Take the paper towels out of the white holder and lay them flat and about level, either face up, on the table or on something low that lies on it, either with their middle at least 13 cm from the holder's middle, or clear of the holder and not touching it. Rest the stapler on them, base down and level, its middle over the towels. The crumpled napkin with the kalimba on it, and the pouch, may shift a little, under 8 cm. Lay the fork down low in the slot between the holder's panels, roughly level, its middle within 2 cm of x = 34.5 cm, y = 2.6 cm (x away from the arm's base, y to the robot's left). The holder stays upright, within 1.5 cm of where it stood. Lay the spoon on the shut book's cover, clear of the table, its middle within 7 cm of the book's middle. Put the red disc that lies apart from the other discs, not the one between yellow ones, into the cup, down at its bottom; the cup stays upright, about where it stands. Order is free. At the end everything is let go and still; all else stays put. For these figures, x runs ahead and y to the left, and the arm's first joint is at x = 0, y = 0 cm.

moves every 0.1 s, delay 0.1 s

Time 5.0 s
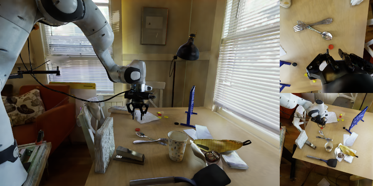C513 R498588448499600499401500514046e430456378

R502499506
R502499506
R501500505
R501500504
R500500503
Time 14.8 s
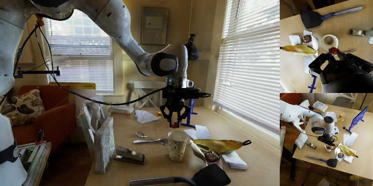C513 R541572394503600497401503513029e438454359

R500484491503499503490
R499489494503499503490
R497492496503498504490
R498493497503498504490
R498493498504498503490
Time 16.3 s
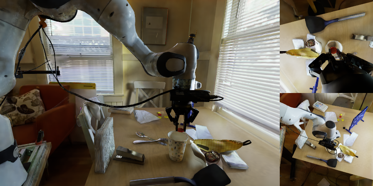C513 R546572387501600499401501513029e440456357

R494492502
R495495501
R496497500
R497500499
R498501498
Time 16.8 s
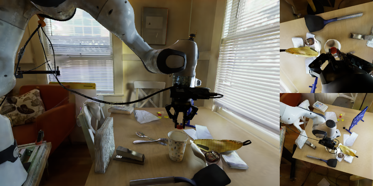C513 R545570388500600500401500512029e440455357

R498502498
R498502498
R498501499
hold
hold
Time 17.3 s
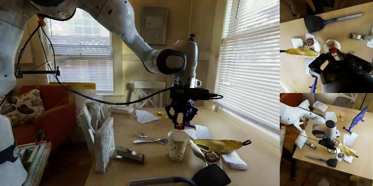C513 R544570387499600500401499512029e440455356

hold
hold
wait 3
R501511502
R500520503
R500530504
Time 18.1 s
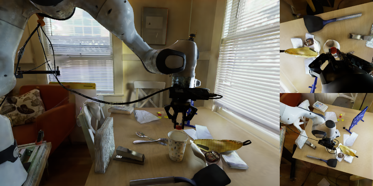C513 R543570387499600500401499512029e439455356

R502535504
R504530504
R506528503
R507525503
R507522503
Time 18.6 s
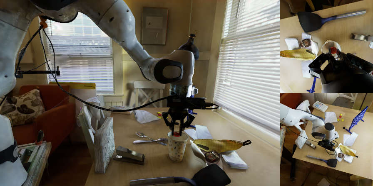C513 R542579388499600500401499512029e441457357

R506519502
R506517502
R506516502
R506515502
R507515502
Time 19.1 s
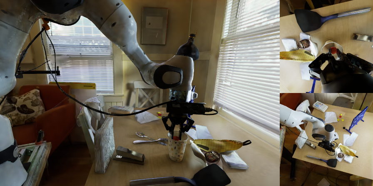C513 R542584388499600500401499511029e443459358

R507516502
R507515502
R506513502
R506510502
R507508502
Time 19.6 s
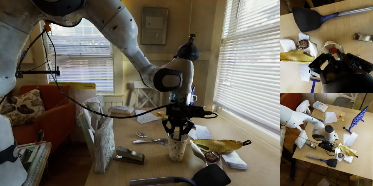C513 R542586388499600500401499511029e444460358

R507507502
R507507502500501499514
R506506502500501499507
R505505501500501500507
R505502501
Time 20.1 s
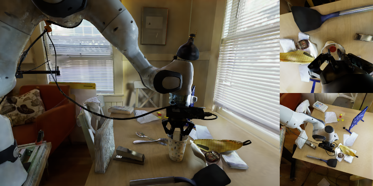C513 R542588388500600500401500511035e445461358

R504500501
R503499501
hold
hold
R497499499
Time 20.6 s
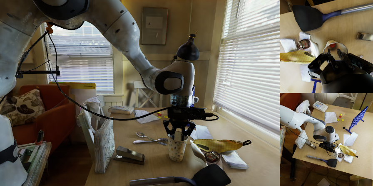C513 R544588389501600501401500512036e446462358

R497499499
R497499499
R497499499
R498499499
hold
hold
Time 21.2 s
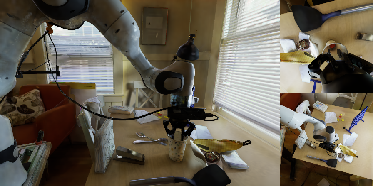C513 R544589388500600500401500512036e446462358

hold
R499484500
R499469500
R496450499500500500510
R492436499500500499510
R477443498500500499507
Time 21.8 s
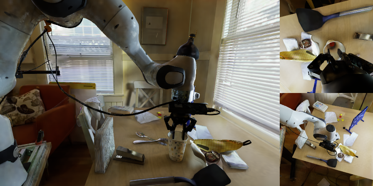C513 R544581388499600500401499512042e444459358

R464455497
R451473496
R443484495
R440489494
R440489494
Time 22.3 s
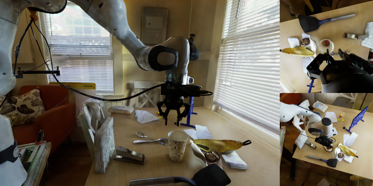C513 R532567388498600500401498513045e431449355

R441488494
R443488494500500497500
R443487494501500496500
R444487494501500496500
R444487495501500496500
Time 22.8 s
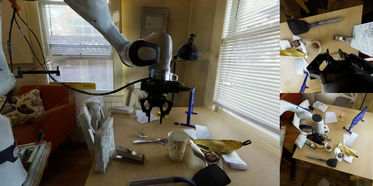C513 R516564387496600499401496513045e418442352

R444487495501500496500
R445487496501500496500
R445488496502500496500
R445488496502500496500
R445488497502500496500
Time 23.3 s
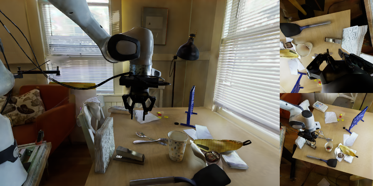C513 R497560385496600498401497512045e402437347

R445487498502501496500
R445487498503501496500
R447488498503501497500
R451489497503500497500
R457490497502500498500
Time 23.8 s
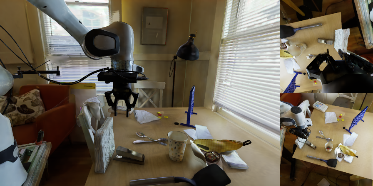C513 R481556385498600498401498512045e386435342

R468492498
R473494499
R477495500
R479496501
R480497502
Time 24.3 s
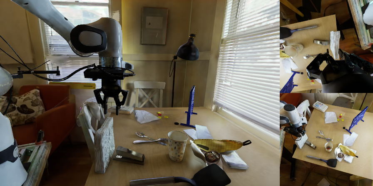C513 R471553383499600498401499512045e375436338

R482497502
R483497502
R483497502
R483497502
R486497502
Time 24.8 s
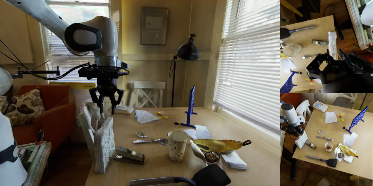C513 R467553383499600498401499512045e370437336

R489498502
R491499503
R493499503
R493500503
R494500504
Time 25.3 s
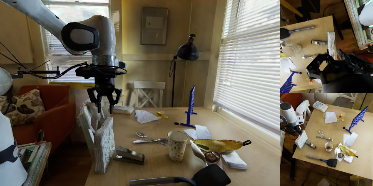C513 R466552383499600498401499512045e368438335

R495500503
R497499502
hold
hold
hold
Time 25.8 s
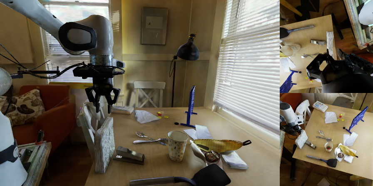C513 R464552384499600500401499512045e366438334

R502501501
R502501501
R502501501
R502501501
R502501501
R501502501
R501502500
hold
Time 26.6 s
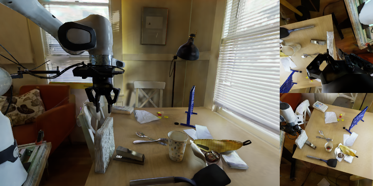C513 R464552384500600500401500512045e366439334

hold
hold
hold
hold
hold
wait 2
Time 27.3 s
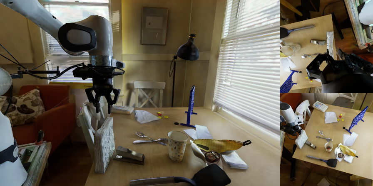C513 R464552384500600500401500512045e366438334

hold
R502508500500498500500
R503517501500495500500
R502526500500495500500
R501529499500495500500
R500528498500496500500
R500520498499497500500
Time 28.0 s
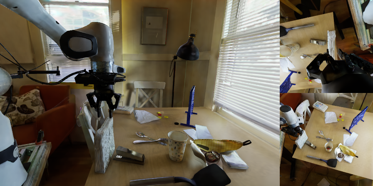C513 R465558384500600501401500510045e370437336

R500515498
R500512498
R500511498
R499510497
R499510497
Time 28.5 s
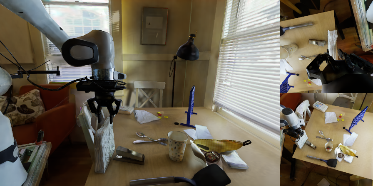C513 R465564384500600501401500510045e375436338

R499510497
R499511497
R499508497
R499505497
R499503497
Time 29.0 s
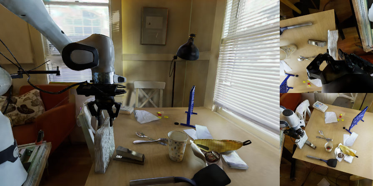C513 R465567384500600501401500510045e377436339

R499501497
R499501497
R499501497
R500500497
hold
hold
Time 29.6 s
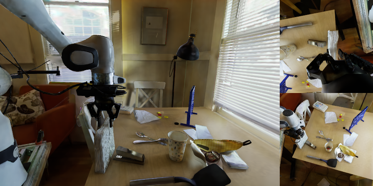C513 R465568384500600500400500508045e377436339

R500499499500500500460
R500499499501500500460
R500499500501500500460
R500499500501500500468
R500499499501501500477
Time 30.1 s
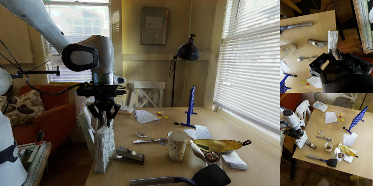C513 R465568384500600500400500507020e377436339

R500499499501501500482
R500499500501501500482
R500499500500500500482
hold
hold
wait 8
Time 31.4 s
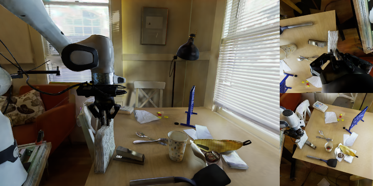C513 R465567384501600500400501508018e377436338

hold
R499492500
R499484500
R499468499
R499455500
R500438500
R500427500
R500421499
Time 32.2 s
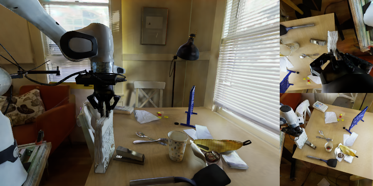C513 R465555384501600499400501507018e369438335

R499419499
R499420499
R500421499
R501431512501504503490
R502440524502508504490
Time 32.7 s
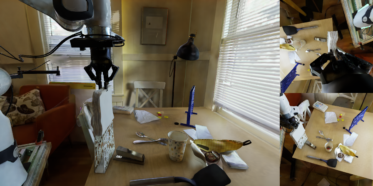C513 R464526384502600501400502507018e358442329

R503462539504511505490
R503480549504514507490
R504494552503514508490
R505502554502514508490
R506504556502514508490
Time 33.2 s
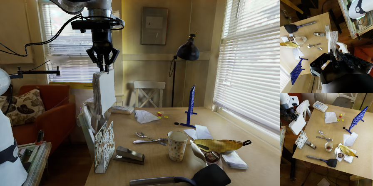C513 R464513396500600507402499518018e360441330

R508504556503514507490
R509504557504514506490
R510505558504514506490
R510505558504513505490
R509505559503513505490
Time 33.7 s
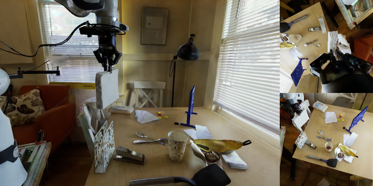C513 R463513413496599512406492532018e369438335

R509506560504513505490
R509506559504512505490
R509506560504512506490
R509506560504513507490
R508506560503513507490
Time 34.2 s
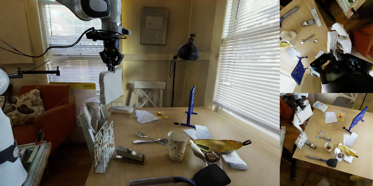C513 R464514431494598518411487543018e377436341

R508507561503512507490
R508508562504512507490
R508508561504512507490
R508508561504512508490
R507508561504513508490
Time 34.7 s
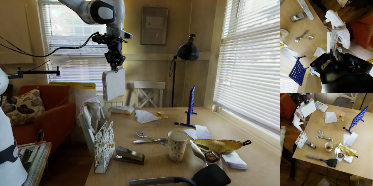C513 R465514449492597523417481553018e387435348

R507507561504513508490
R507509561504513508490
R507510561504513509490
R507513561504513509490
R507516561505514510490
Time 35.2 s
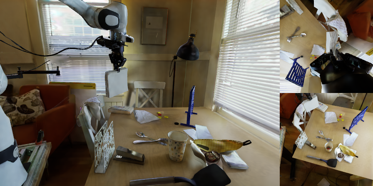C513 R465515466490595528426474562018e397437355

R507522559505515510490
R506527557505516511490
R505534551505515511490
R505539546505514511490
R504545537504514511490
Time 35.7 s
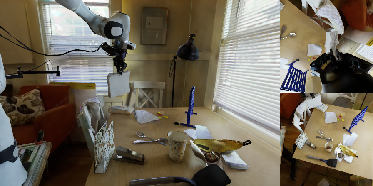C513 R466522483487593535439465571018e407440363

R504549529504513511490
R503552521504513511490
R502554514503513510490
R501556509503513510490
R500556507503512509490
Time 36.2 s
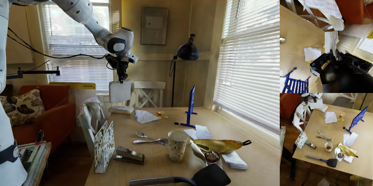C513 R467538490483590541452456576018e414444369

R499556506503512509490
R498556505502510508490
R498556504502507506490
R499555504502505504490
R502552497501503503490
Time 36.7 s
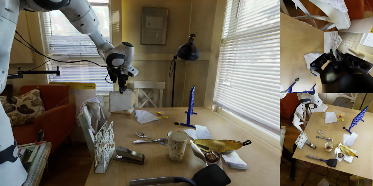C513 R467556490482588545463452580018e419448372

R505549490501502503490
R510542480501502503490
R514537472501502503490
R515534468501502502490
R514534467501502502490
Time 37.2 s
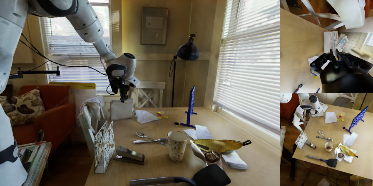C513 R471570484481588545464452580018e425451374

R511537469
R509541471
R507544475
R505544480502501502490
R503537487502501502490
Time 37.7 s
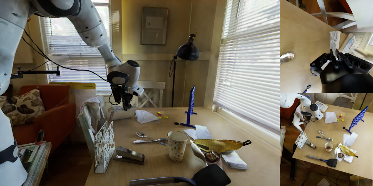C513 R476581471482588545464452580018e429453372

R501533492502502502490
R500529496501502502490
R499527498501502502490
R499525499501502503490
R499520500502502503490
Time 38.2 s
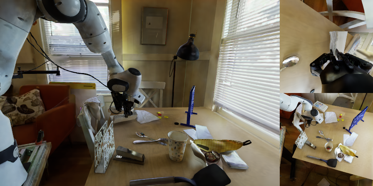C513 R478591466482588544464452580018e434456372

R499518501502502502490
R499517502502502502490
R499517503501502502490
R499518503501502502490
R499518503501502502490
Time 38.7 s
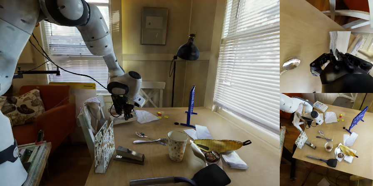C513 R478594465481588544464452580018e436458372

R499517503502502502490
R499514504502502502524
R499512504502502503524
R499510505502502503523
R499508505502502503516
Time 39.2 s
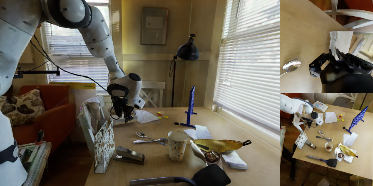C513 R478597465482588544464452580035e437459373

R499508506502502503506
R499508506502502503500
R500507505501502502500
R501506504
R501503503
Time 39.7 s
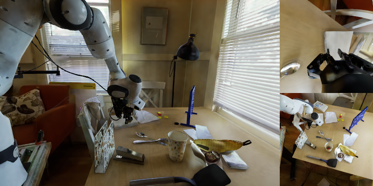C513 R478598465480587546466450580042e438460372

R500501502
hold
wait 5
R503489491
R506478484
R509469473499501500522
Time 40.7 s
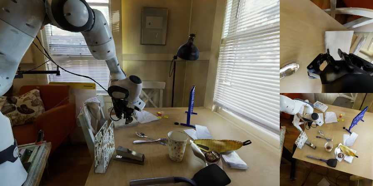C513 R478598466481587546467450580042e439461372

R509463464498501501522
R505466453495503503519
R502472446492505505510
R500479442489507506500
R499483440488507506500
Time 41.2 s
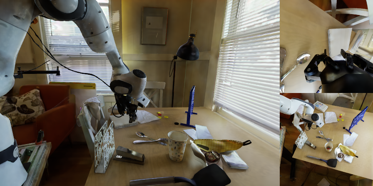C513 R485590456482587546472451582064e435455367

R499485440487507506500
R499486440487508506500
R500486440487508506500
R500486440488508506500
R500486440488508506500
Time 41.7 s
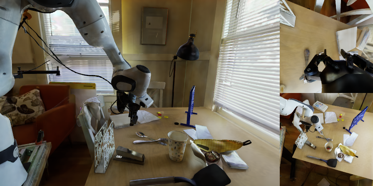C513 R488587439481591538484459590064e430450363

R500486441488508506500
R499486441488508506500
R499485441488508506500
R499485441487509506500
R499485441487509505500
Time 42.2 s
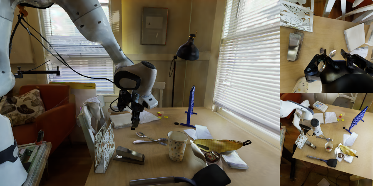C513 R492585421479593530496469595064e427447358

R499485442486510505500
R499486442486510505500
R498486442486510505500
R499486442487510505500
R496488456490507504500
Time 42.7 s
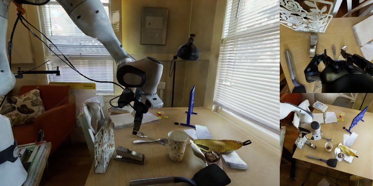C513 R496583404478596520509482598064e424445355

R496488459490506503500
R495488462491506503500
R495488462491506503500
R494489468492505503500
R494489470493504503500
